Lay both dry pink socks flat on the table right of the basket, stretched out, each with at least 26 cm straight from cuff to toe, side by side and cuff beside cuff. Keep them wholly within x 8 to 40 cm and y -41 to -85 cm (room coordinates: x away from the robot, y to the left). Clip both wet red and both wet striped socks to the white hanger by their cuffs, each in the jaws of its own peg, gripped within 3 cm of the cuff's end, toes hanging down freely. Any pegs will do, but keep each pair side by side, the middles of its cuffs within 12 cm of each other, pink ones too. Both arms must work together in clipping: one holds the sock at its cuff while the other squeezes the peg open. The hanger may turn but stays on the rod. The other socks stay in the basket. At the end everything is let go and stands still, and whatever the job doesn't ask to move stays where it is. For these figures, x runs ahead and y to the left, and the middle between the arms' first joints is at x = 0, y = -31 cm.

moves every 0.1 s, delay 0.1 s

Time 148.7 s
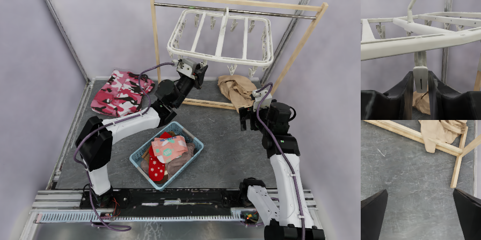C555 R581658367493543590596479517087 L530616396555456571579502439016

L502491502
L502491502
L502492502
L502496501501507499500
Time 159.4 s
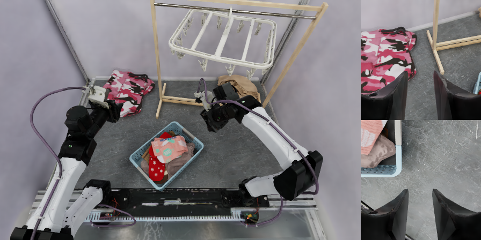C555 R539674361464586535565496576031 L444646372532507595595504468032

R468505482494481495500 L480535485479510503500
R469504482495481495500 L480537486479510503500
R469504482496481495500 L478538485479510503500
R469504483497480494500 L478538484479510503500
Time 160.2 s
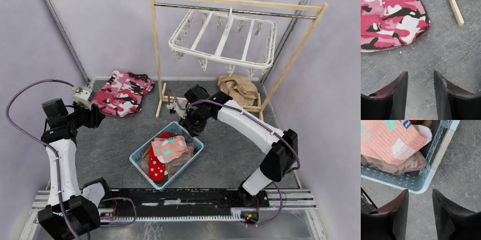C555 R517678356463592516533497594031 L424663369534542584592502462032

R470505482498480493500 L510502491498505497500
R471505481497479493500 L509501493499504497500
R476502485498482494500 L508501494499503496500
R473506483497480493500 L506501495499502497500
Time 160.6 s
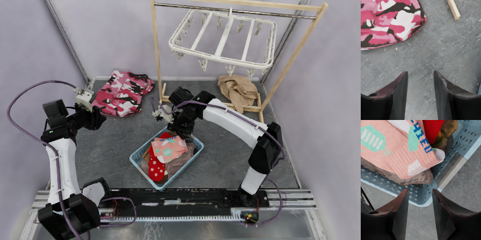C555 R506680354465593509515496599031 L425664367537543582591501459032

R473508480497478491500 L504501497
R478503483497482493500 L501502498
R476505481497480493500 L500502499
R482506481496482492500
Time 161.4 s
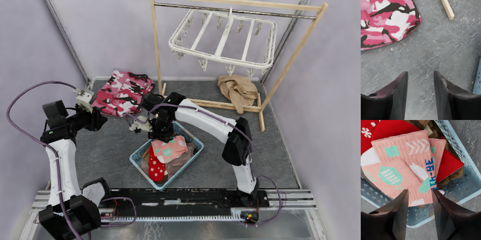C555 R490684351472596499485497599031 L426663366539543582590500457032

R493501485496489495500
R494502484496489495500
R496503484496490494500
R497502484496491494500
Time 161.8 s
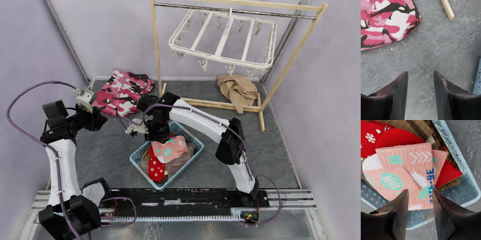C555 R486685350474597497478497598031 L426663366539543582590500457032

R497502484496491495500
R497502484496491495500
R500502485496493495500
R502501486496494496500
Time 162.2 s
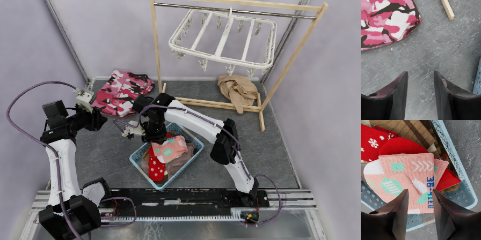C555 R483685349476597495473498596031 L426663366539543582590500457032

R505501487496496496500
R506499487496496496500
R505499488496497496500
R505499488496497497500
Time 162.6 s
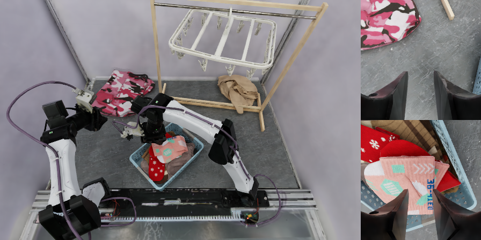C555 R483685349477597494472499596031 L426663366539543582591499457032

R504500489497497497500
R504501491498498498500
R503501495
R502501498
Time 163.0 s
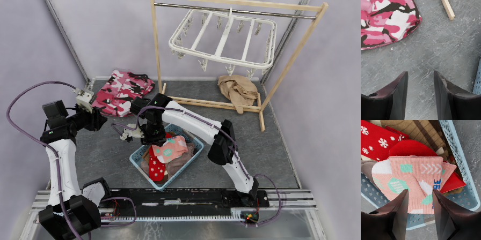C555 R484685346479597491469502595031 L426663366538543582591500458032

R502501500
R502501501
R502501501
hold
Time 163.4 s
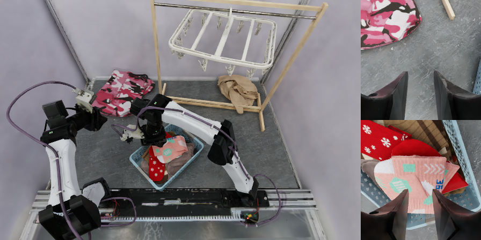C555 R484686346480598491469503595031 L426663366538543582591500458032

R500498502
R499497502
R499496502
R499497502
R499497502
R499497502
R499497502
R499497502
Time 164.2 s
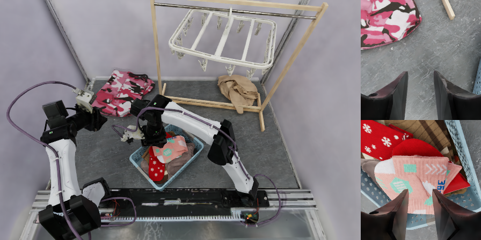C555 R484686345480598491469503595031 L426664366538543582591499458032

R500497502
R500497501
R500497501
R500498501
hold
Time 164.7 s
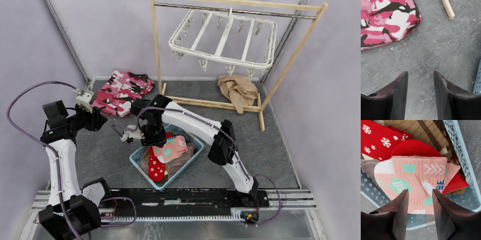C555 R484686346479597491469502595031 L426664366538543582591500458032

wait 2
R499503500
R499506499500501500500
R498507499
R498509499500502499500
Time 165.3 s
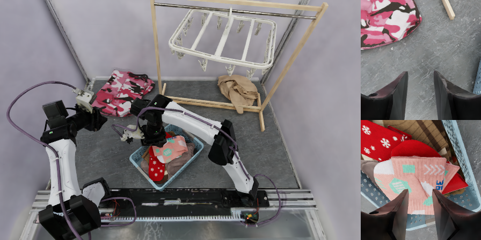C555 R484687346480597491469502595031 L426664366538543582591500458032

R497508499
R497509499500503500500
R499511498
R498511498
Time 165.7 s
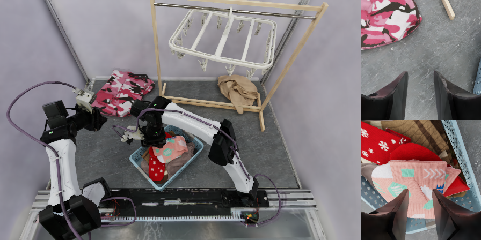C555 R484689346479597491470502595031 L426664366538543582591500458032

R498507498
R497506499
R498507498
R499507498
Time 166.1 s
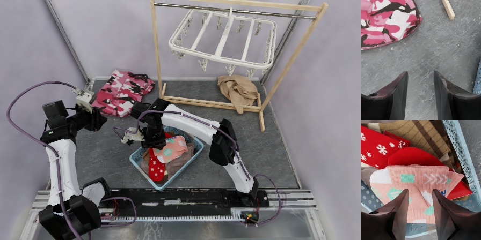C555 R483691346479597491471502596031 L426664366538543582591500458032

R499509498
R498509499
R498508499
R499508498
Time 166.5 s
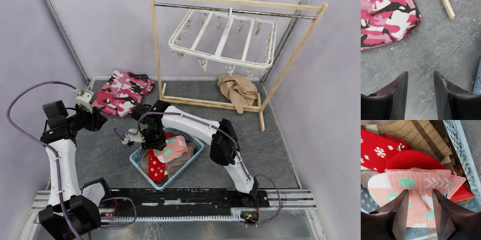C555 R484693346479597491471502596031 L426664366538543582591500458032

R499511498
R499512498
R499514498
R500500500500500500500
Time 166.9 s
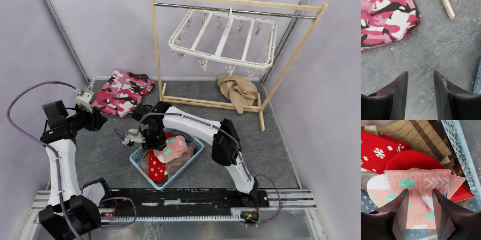C555 R483694346477597492471501596031 L426664366538543582591500458032

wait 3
R502503499
R503505498
R503506498
R503506498500500500495
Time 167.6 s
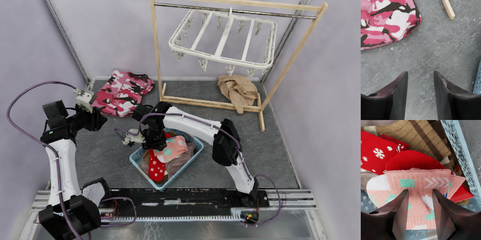C555 R484694346477597493471500596031 L426664366538543582591500458032

R503506498500500499495
R502506499499500499490
R502505499499500499490
R502505499499500499490
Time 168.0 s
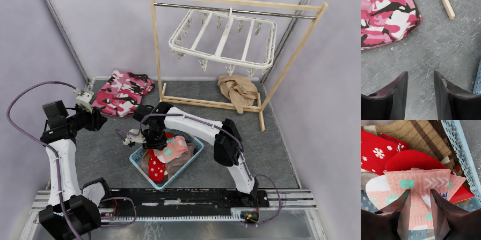C555 R484694345476597493471500596020 L426664366538543582591500458032

R502505498499500499490
R502505498499500498491
R502504498499500498493
R501504499499500499495
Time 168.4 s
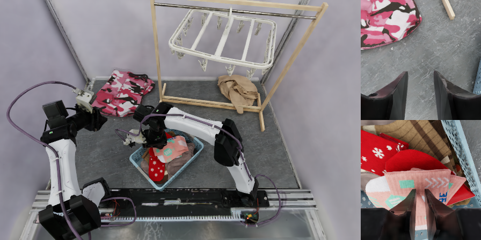C555 R484694346476597493471500596009 L426664366538543582591500458032

R501504499499500499495
R501503499499500499495
R501503499
R500502499
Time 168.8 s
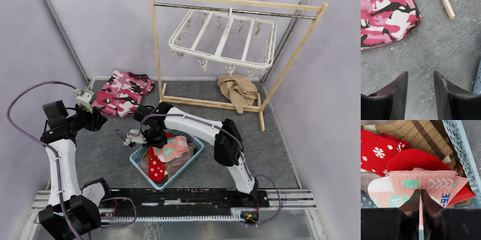C555 R484694345476597493471500596002 L426664366538543582591500458032

R500502499
R500502499
R500502499499500499505
R500502499
R500502499
R500502499
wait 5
R499491500500500501500
R499481500499500503500
R498469500497500511500
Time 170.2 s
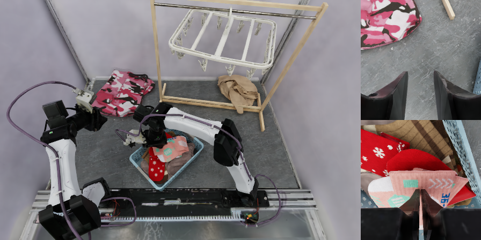C555 R484694345477597492471501596002 L426664366538543582591500458032

R498459500496501519500
R498450501496501526500
R499439503497502532500
R495430505500503536500
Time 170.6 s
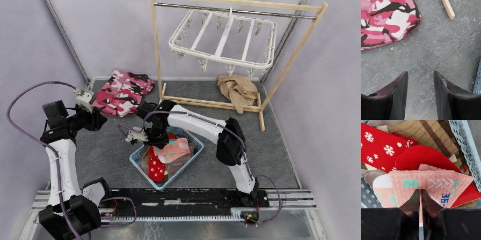C555 R486689344466593485473506596002 L426664366538543582591500458032

R492430504502503537500
R491433504504505537500
R492435505505507536500
R493435507507510535500
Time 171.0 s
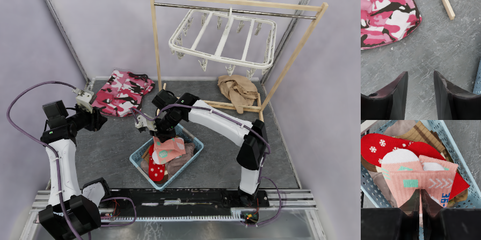C555 R487675344442580487477500597002 L426664366538543582591500458032

R493432509509512534500
R495433509512515533500
R496434510513517531500
R499437512515520529500
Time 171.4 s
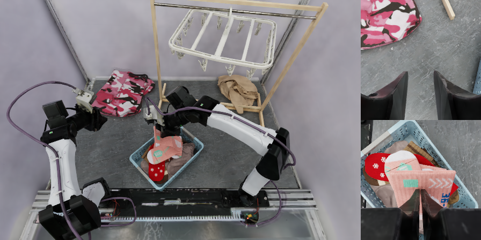C555 R488663344424565498489491599002 L426664366538543582591500458032

R500437515516523527500
R501437516517525526500
R502437514517525526500
R503433514517526526500
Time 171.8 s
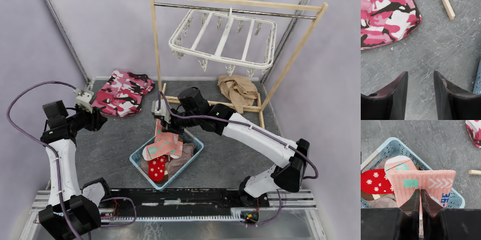C555 R489653345417552518509480598002 L426664366538543582591500458032

R506429515517528525500
R506417515516529524500
R507409515515530522500
R508420515512525519500
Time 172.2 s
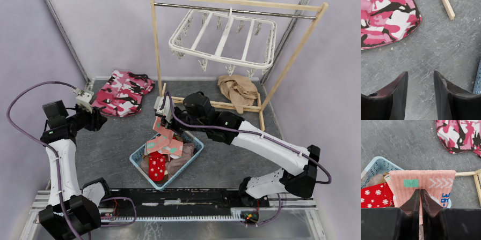C555 R488641345417539539529471591002 L426664366538543582591500458032

R512411514511525517500
R517417512507526513500
R529430504505524510500
R543446497504521509500
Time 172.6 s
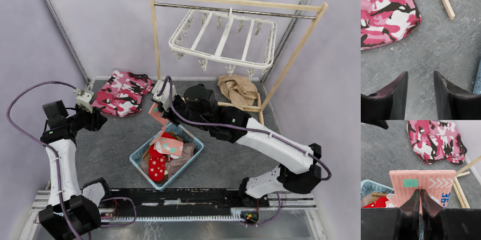C555 R488622347421528554545467583002 L426664366538543582591500458032

R557467493503519506500
R563476491503516506500
R564477489503514508500
R564483488503513508500
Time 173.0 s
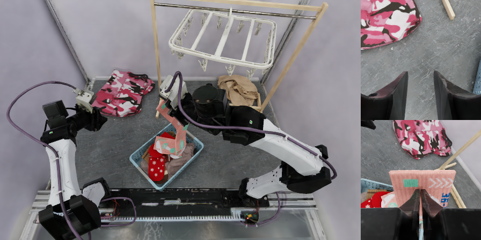C555 R500615342428527564555465576002 L426664366538543582591500458032

R549487493503511507500
R546491493502510506500
R545495493502510506500
R550498490502510505500
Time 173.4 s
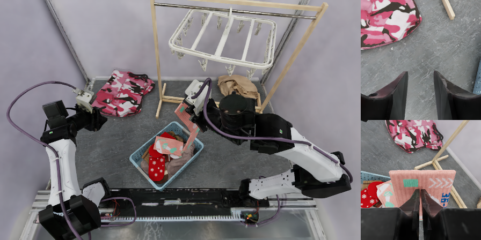C555 R512615338431526567558465573002 L426664366538543582591500458032

R544494493502510506500
R545497496502510507500
R543507498502510507500
R544518495501509505500
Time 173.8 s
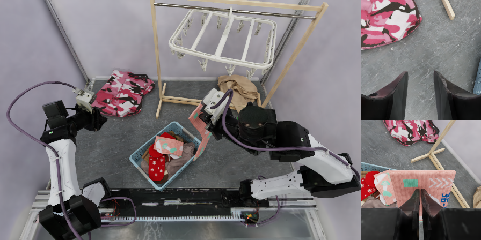C555 R523617333432525569560465572002 L426664366538543582591500458032

R536511497501509506500
R529512506501509508500
R522520515501510508500
R514521515501508506500
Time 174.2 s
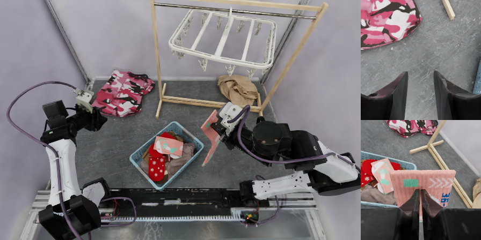C555 R532625331434526570561464570002 L426664366538543582591500458032

R499505522502506508500
R483486528502503512500
R481482525503502512500
R474484525504500510500
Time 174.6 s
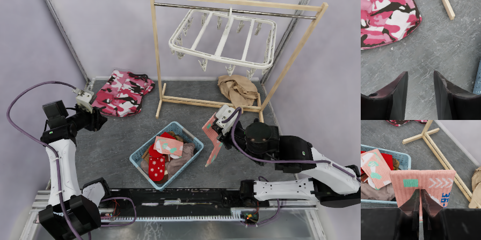C555 R533631339441528576567465565002 L426664366538543582591500458032

R471484519505497509500
R474481522505498510500
R484480518505500510500
R486478515506500510500
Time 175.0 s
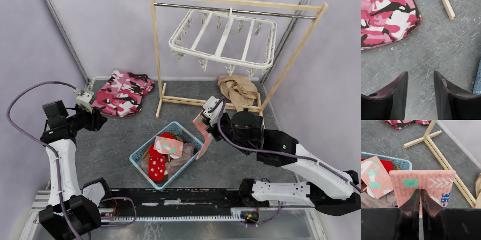C555 R525634344438530573564466569002 L426664366538543582591500458032

R489477513506500511500
R492475514507502511500
R494475514507503511500
R494475513507502510500
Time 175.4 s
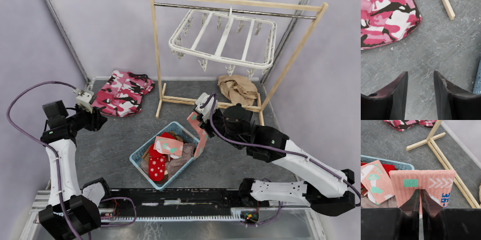C555 R521635347437531571563466570002 L426664366538543582591500458032

R495475512507502510500
R496475513507503510500
R496474512507503510500
R498473511507503510500
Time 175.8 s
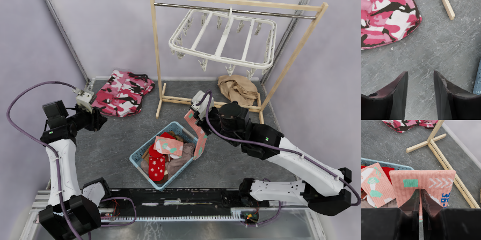C555 R518635349437531571563467571002 L426664366538543582591500458032

R501472509507503510500
R503471507508503510500
R503469506508503511500
R504469506508503511500
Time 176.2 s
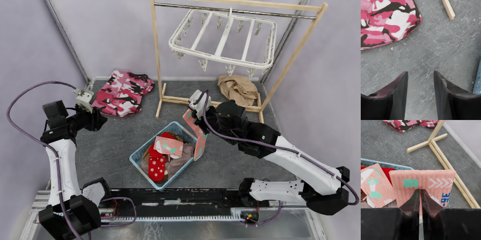C555 R518636350437532571562467571002 L426664366538543582591500458032

R504470505508503511500
R504472505507503510500
R503476503506503509500
R502483503504502506500
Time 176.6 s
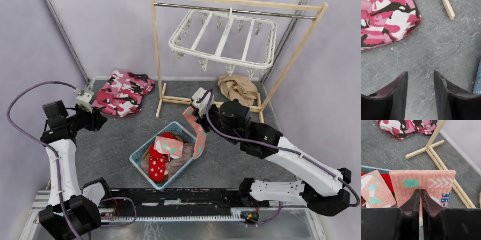C555 R518631350435524572565468569002 L426664366538543582591500458032

R501491503502502503500
R500497502
hold
hold
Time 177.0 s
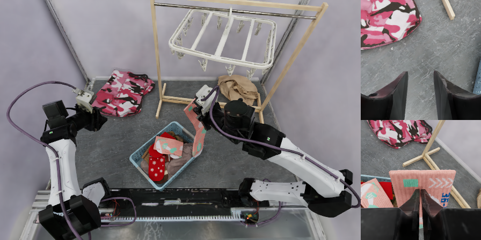C555 R518628351436521574567468567002 L426664366538543582591500458032

hold
hold
hold
hold
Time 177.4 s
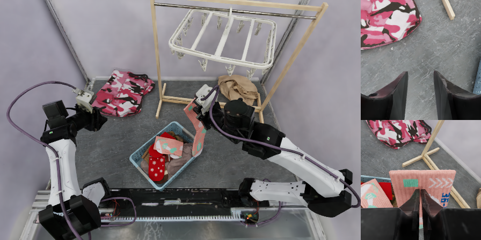C555 R518628351436520574567468567002 L426664366538543582591500458032

R500502500
R500503500
R500503499
R500503499
R500502499
R515504503500504499500
R530506506500508499500
R543507510500512499500
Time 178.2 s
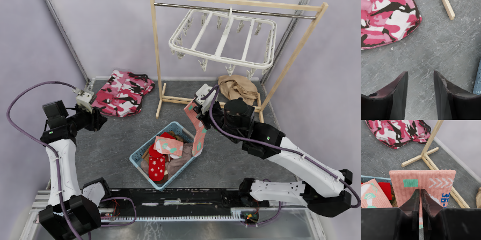C555 R520628352438520576569468565002 L426664366538543582591500458032

R537509507500510499500
R536515507498510497500
R534522509497511496500
R540524511496513495500
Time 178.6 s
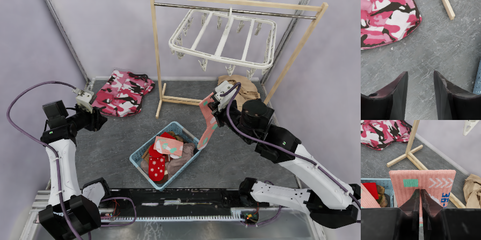C555 R534624354447515583578469555002 L426664366538543582591500458032

R531524509496510495500
R531522507496509496500
R533520506497508497500
R540521507497510497500
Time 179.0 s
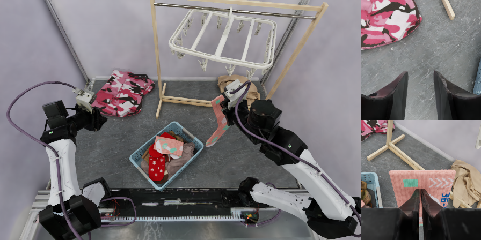C555 R546627358460517590584469544002 L426664366538543582591500458032

R529521505497507496500
R526519501497506496500
R526520500496506496500
R535523501495508496500
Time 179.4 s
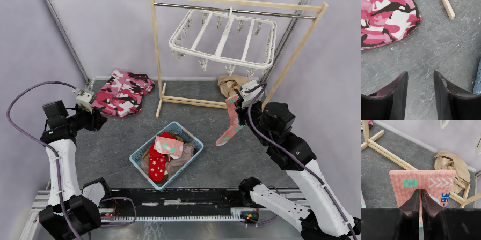C555 R558628358471516594589469533002 L426664366538543582591500458032

R529521501496507497500
R526520498496505498500
R525520497496504498500
R534521497495507498500
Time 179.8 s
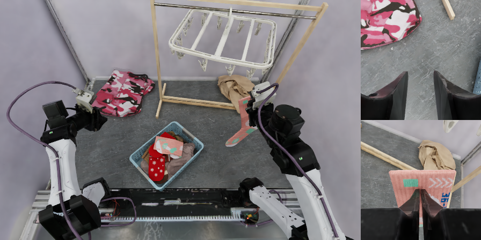C555 R570629358484517597593469520002 L426664366538543582591500458032

R525519498496505498500
R521519498496503499500
R521520499495502499500
R533520498496506499500
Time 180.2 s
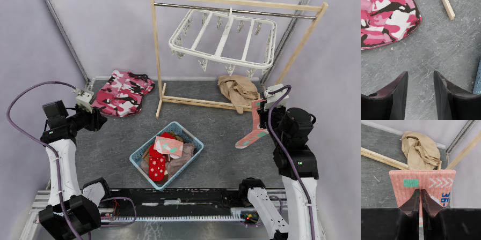C555 R583631357498517598595468507002 L426664366538543582591500458032

R523517498496503500500
R517518497496499500500
R517517497496498501500
R523518496496500501500
